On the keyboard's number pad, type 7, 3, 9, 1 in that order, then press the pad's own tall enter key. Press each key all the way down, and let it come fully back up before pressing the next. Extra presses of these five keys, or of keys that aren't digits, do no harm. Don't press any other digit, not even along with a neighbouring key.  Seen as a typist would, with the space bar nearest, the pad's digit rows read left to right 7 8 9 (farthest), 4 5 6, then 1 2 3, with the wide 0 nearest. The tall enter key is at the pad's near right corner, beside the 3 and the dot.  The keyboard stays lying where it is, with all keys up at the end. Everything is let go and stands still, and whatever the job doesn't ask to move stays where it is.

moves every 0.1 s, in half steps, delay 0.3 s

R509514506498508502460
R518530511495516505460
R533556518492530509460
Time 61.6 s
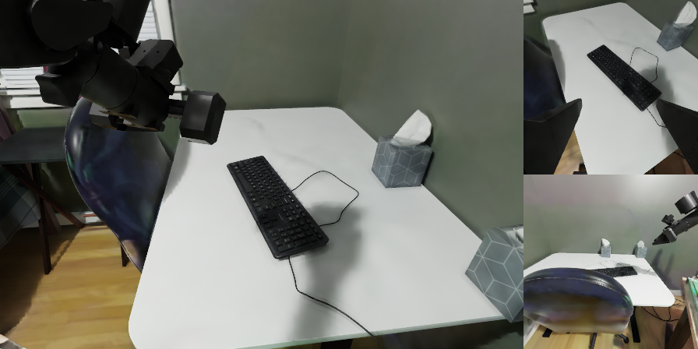C531 R471544357526563573594499467086

R542570524490538510460
R552594529485548514472
R556604530485552516485
R558614531485554514500
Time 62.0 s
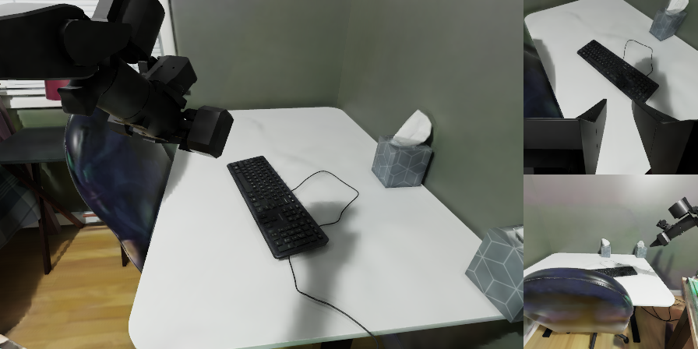C531 R477553360535569564587501451015

R555618532487552514500
R551616531487548514500
R548608527490544512500
R537584521492534509500
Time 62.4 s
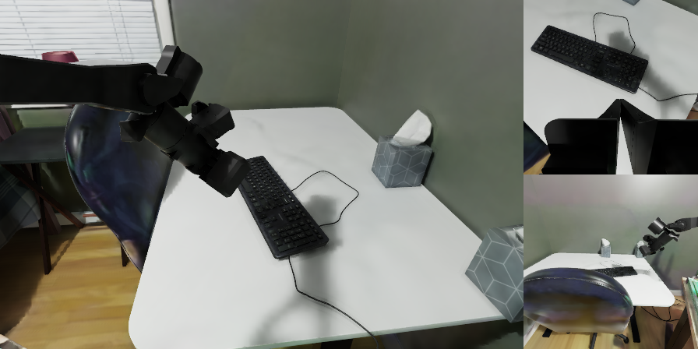C531 R488576367547579540564501423000

R528564515493526507500
R512530510497512504500
R503510505
R500500500
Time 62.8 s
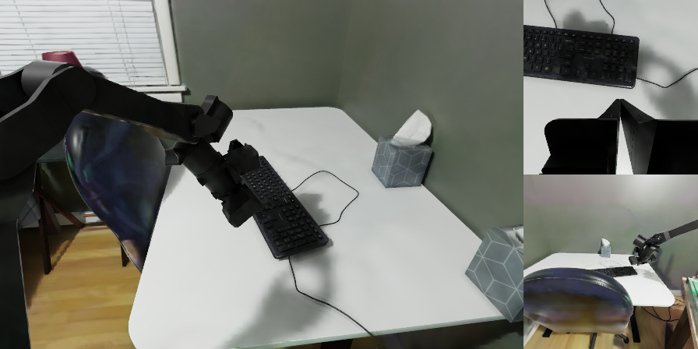C531 R496594372549584522542499409000

hold
hold
hold
hold
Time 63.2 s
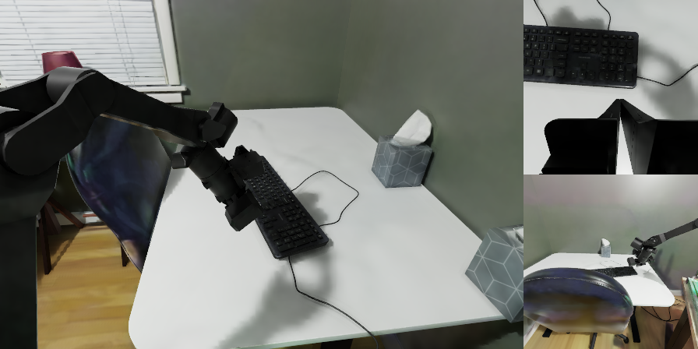C531 R496596372549584521541499409000

hold
hold
hold
hold
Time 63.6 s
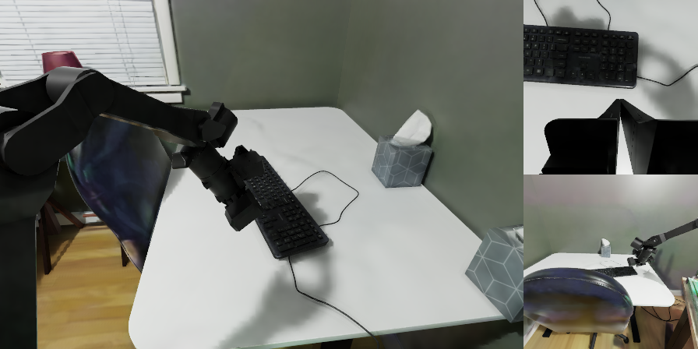C531 R496596372549584521541499409000

hold
hold
hold
hold
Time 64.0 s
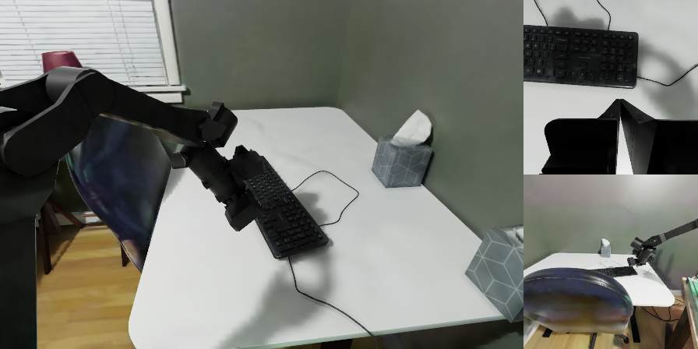C531 R496596372549584521541499409000

hold
hold
hold
hold
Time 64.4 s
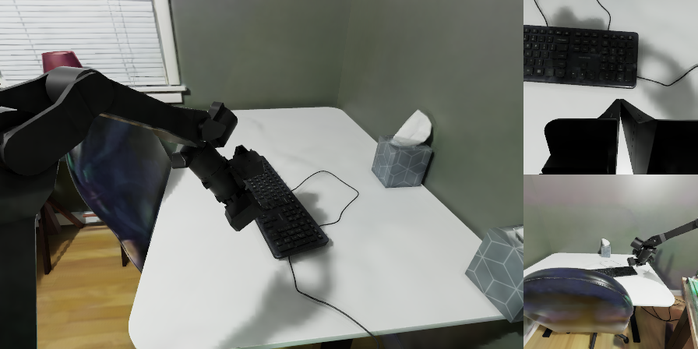C531 R496596372549584521541499409000

hold
hold
hold
hold
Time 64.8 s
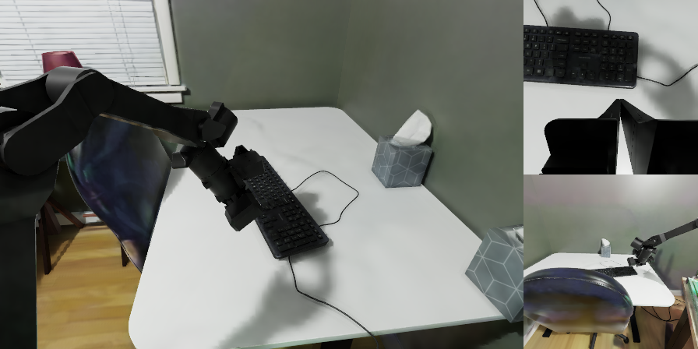C531 R496596372549584521541499409000

hold
hold
hold
hold
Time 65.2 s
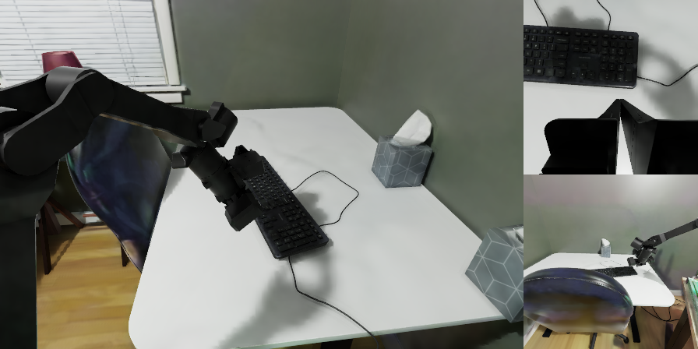C531 R496596372549584521541499409000

hold
hold
R515504509
R527510519
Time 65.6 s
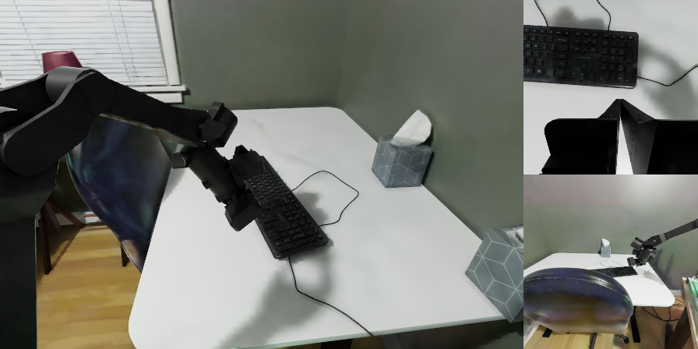C531 R496596372549584521541499409000

R545520530
R558528541
R569540547
R572544549
R569552549
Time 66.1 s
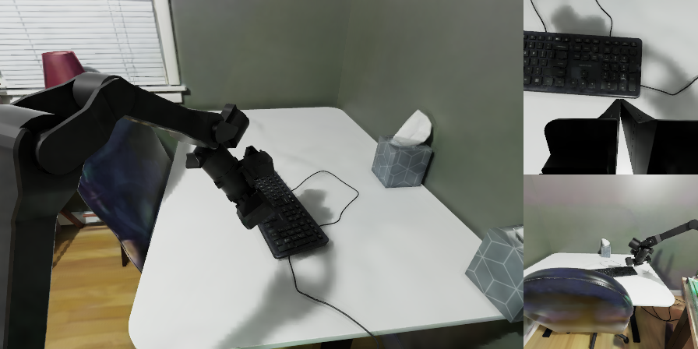C531 R506600379549584521541499409000

R567554544
R551546535
R538536527
R518518513
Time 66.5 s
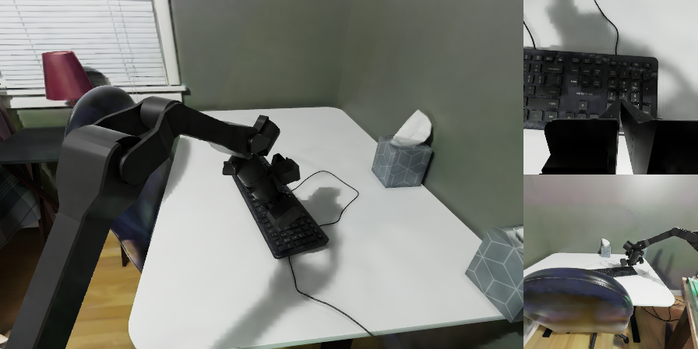C531 R520611387549585521541499409000

R505506505
hold
hold
hold
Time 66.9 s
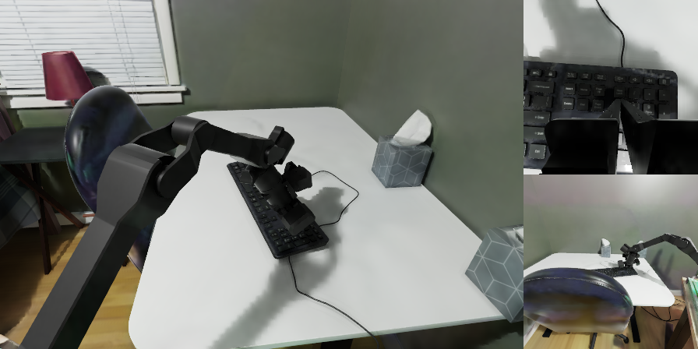C531 R523615390549585521541499409000

R500508500
R500512502
R498516500
R498518500
R500514500
R500512500
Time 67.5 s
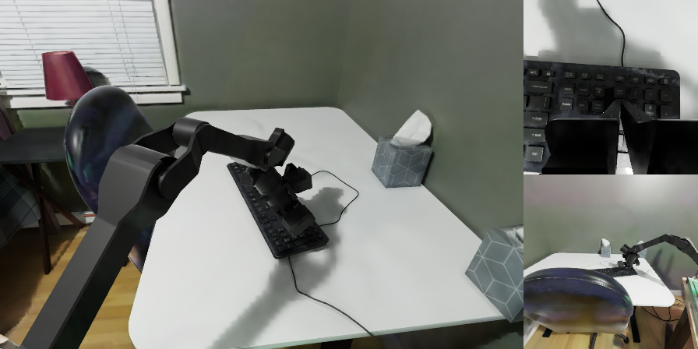C531 R523617390549585521541499409000

R498510500
R498510500
R500508498
R500508498
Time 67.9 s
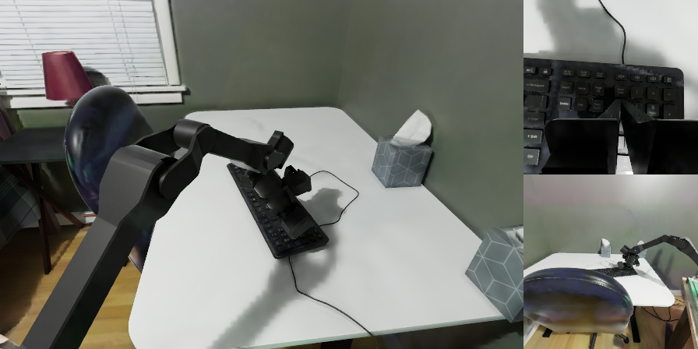C531 R523617390550584521541499409000

R500506498
R500506498
R500508498
R500508498
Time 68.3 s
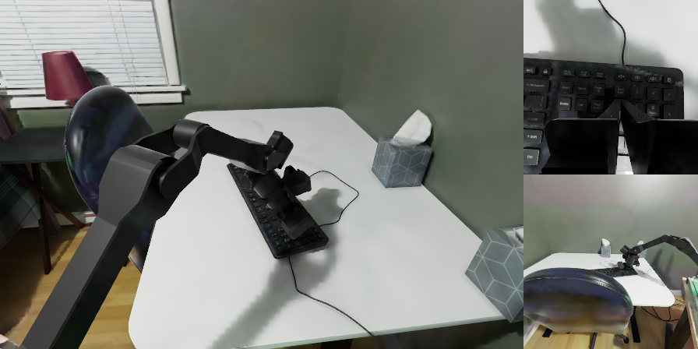C531 R523617390550584521541499409000

R500508498
R500508498
R500506498
R500506498
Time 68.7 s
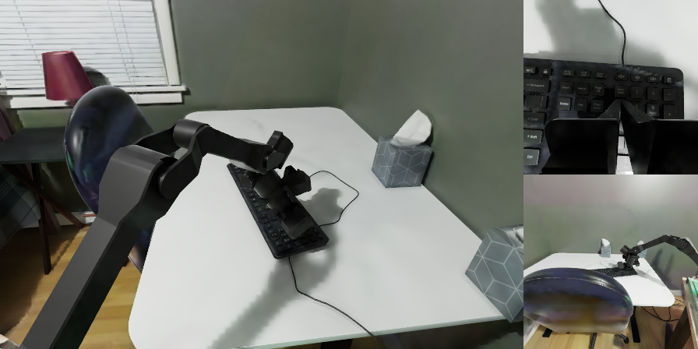C531 R523617390550584521541499409000

R500508498
R500508498
R500506500
R500508498
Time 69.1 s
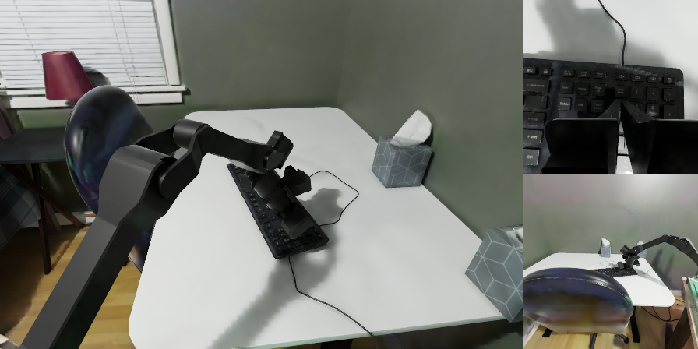C531 R523617390550584521541499409000

R500506500
R498508500
R500508498
R500508498
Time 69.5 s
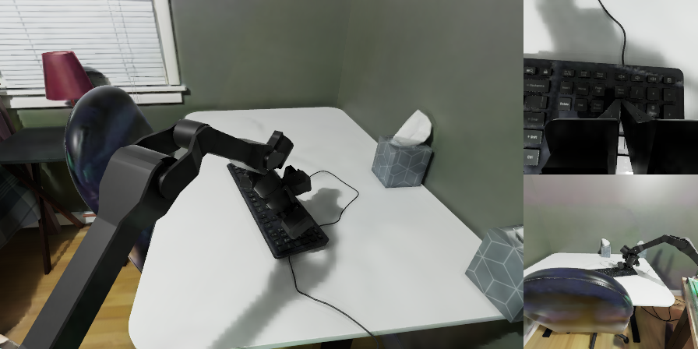C531 R523617390550584521541499409000

R500508498
R500508498
R500508498
R500508498
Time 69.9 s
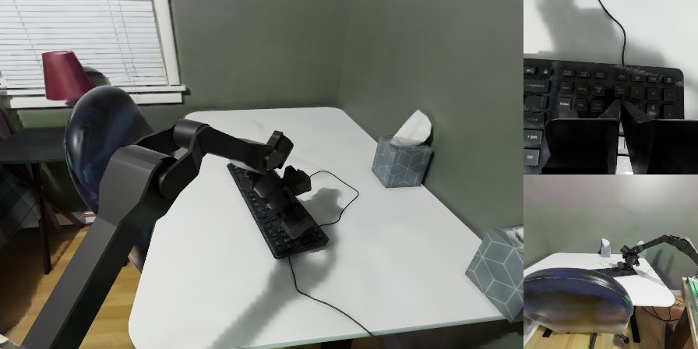C531 R523617390550584521541499409000

R500508498
R500508498
R500508498
R500508498
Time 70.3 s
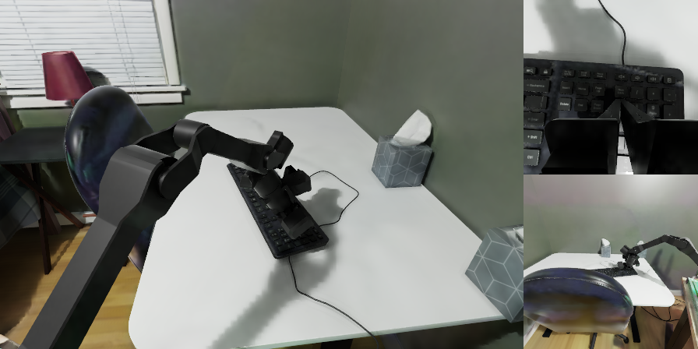C531 R523617390550584521541499409000

R498490500
R500478498
R490480476
R479484456
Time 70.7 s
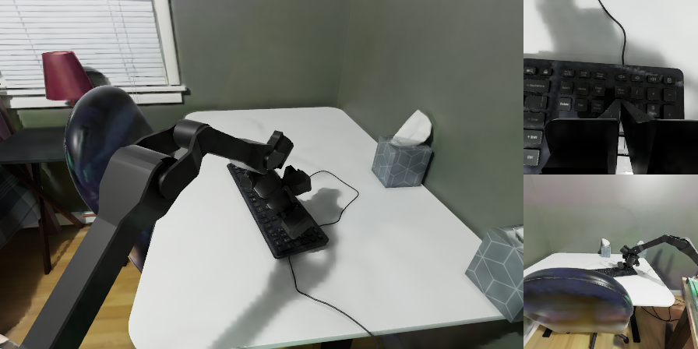C531 R523617390549585521541499409000

R474494443
R472498442
R482508462
R493518481
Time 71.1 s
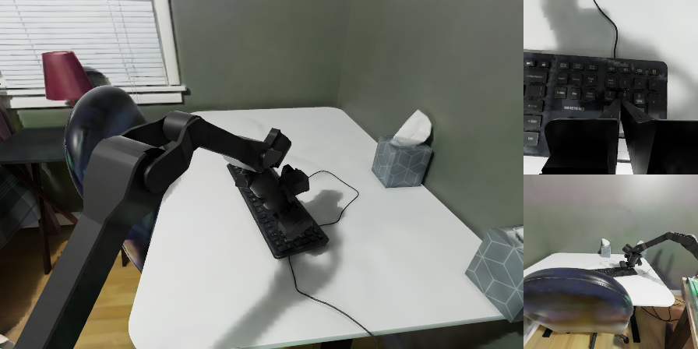C531 R519614383549585521541499409000

R499526494
R500528498
R500516502
R500506500
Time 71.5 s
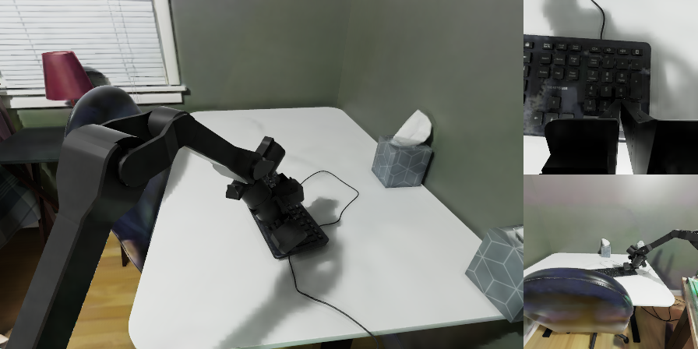C531 R517617378549585521541499409000

R498490500
R498476500
R521468508
R544470516
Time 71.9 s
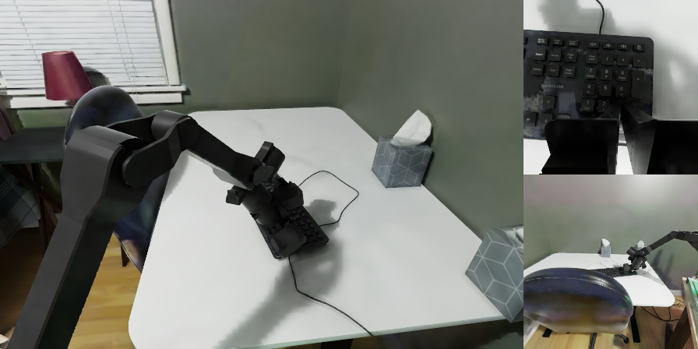C531 R517618378549584521541499409000

R548492517
R540510513
R521526510
R508530503
